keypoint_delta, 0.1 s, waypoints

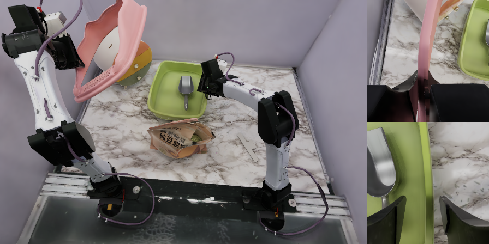R 125 728 655, 2 66 75, 97 17 -18, 52. L -357 483 549, 4 65 76, 98 -19 10, 9. Camera 827, 1 84 54, 100 -1 0

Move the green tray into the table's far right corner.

R498537510508505497499502498 L501500500489502500506499501
